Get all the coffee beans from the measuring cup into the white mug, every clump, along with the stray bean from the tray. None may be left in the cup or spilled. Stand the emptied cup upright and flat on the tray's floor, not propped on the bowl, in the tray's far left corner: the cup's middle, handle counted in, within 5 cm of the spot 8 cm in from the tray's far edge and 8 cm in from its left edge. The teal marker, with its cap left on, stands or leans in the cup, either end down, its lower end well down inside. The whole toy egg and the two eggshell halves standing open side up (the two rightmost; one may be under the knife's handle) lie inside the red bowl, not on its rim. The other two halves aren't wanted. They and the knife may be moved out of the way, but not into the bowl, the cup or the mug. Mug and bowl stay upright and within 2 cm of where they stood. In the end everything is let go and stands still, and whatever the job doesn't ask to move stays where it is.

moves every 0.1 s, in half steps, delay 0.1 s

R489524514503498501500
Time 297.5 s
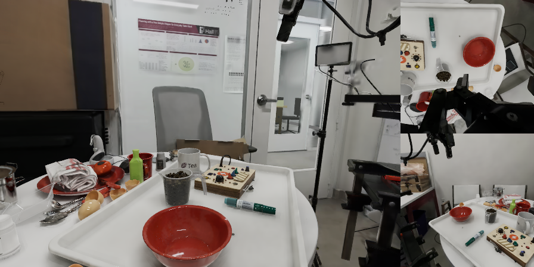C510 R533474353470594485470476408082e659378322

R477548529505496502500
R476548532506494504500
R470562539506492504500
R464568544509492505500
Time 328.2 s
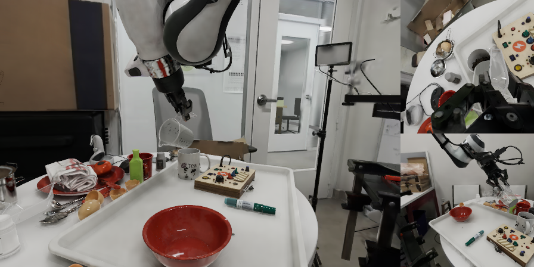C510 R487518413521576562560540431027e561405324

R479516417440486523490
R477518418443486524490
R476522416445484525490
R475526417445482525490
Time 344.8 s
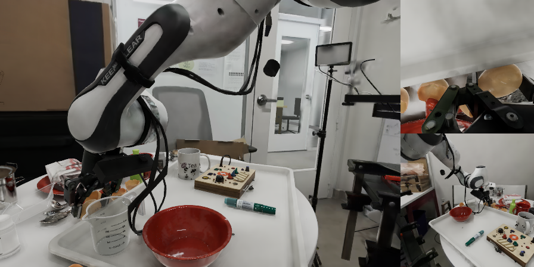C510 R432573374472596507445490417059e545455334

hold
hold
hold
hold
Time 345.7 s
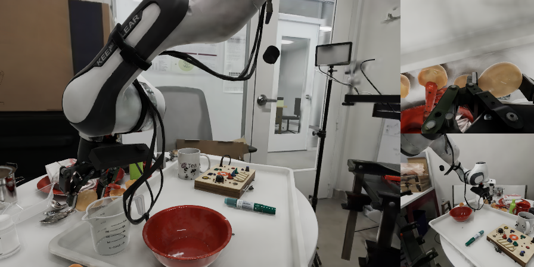C510 R430564374471595506446489417059e546448333

R600378460500484487490
R624422453502484486490
R633456453502486486490
R627478460504488489490
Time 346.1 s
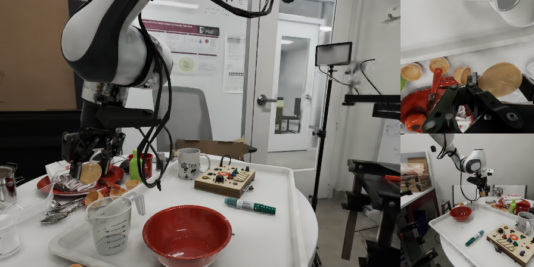C510 R439547368475597502451489414059e549428328

R598490476505490493490
R588492479505490497490
R581490478505490497490
R585490474504490498490
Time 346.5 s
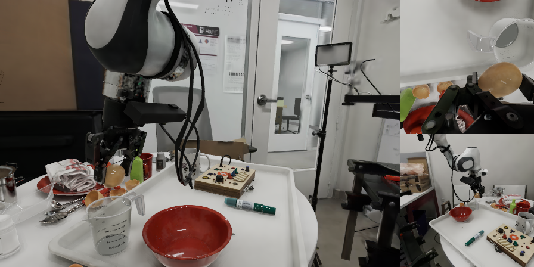C510 R455546361480598502453492412059e554415324

R565486479503492501490e530448498
R565486477503492501490
R566484476503492501490
R574484475503490501490
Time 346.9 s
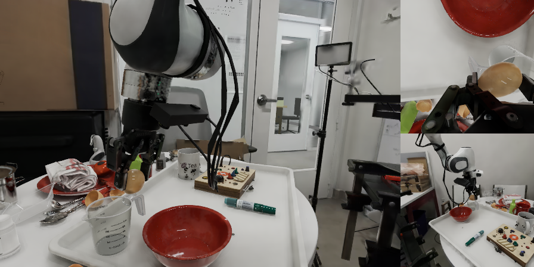C510 R466547356482598501456493411059e559408322

R557484481503492501490
R559486480503492501490
R561490479504492503490
R568492475504490503490
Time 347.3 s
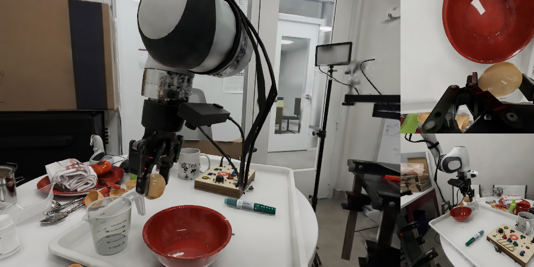C510 R477547351484599500458494410059e563403321

R554492482504492503490
R552504483503492501490
R549516482501492502490
R544522485502492504490
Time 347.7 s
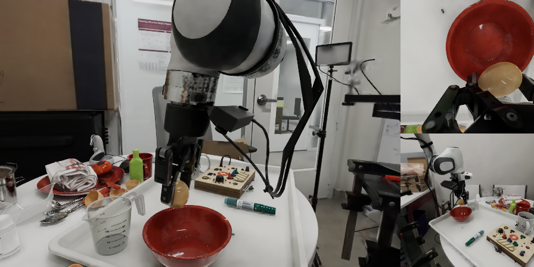C510 R490548345487599500462495408059e567398320

R533538490502494504490
R523548497502494504490
R504536507
R492544515504496503490
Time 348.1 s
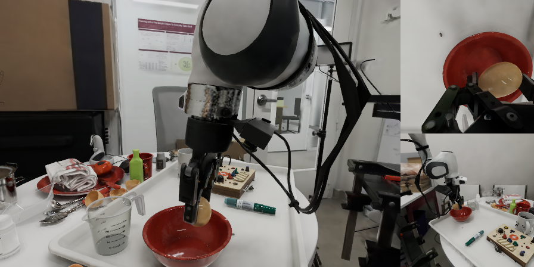C510 R499554340488599499465495406059e567398320

R485550519
R480554519e460546524
R476546519
R469544519
